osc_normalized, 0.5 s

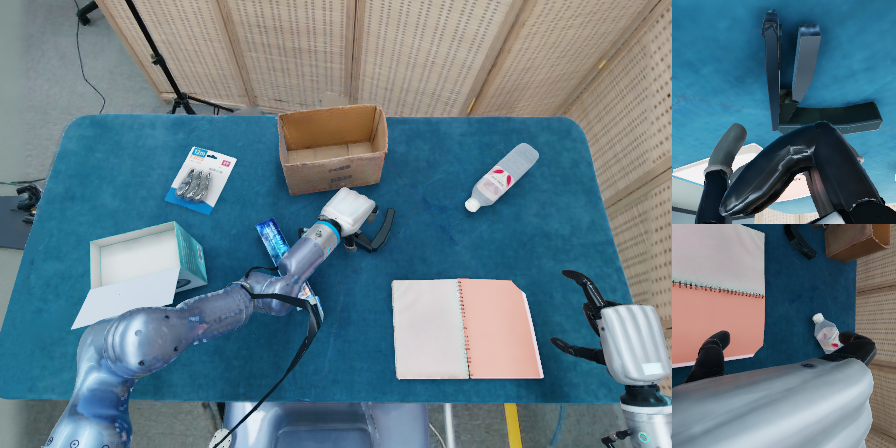R 328 -381 218, 55 39 -74, 80 2 60, 105, tips 10 68 137, 5 159 139, -8 82 87, -26 81 81, -40 82 67. L 510 -69 58, -25 -43 -87, 86 -51 0, 65, tips 18 89 121, 33 142 136, 33 87 88, 41 86 64, 54 82 51. Camera 216 -19 821, 38 1 -93, 2 -100 0

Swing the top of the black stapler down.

[0.124, 0.138, -0.109, -0.007, 0.124, 0.049, -1.00, 0.000, 0.000, 0.000, 0.000, 0.000, 0.000, 0.000, 0.000, 0.000, 0.000, 0.000, 0.000, 0.000, 0.000, 0.000, -0.023, 0.040, 0.002, 0.037, 0.000, -0.031, -1.00, 0.011, -0.090, 0.058, -0.012, 0.113, -0.012, 0.000, 0.000, 0.000, 0.000, 0.000, 0.000, 0.000, 0.000, 0.000]
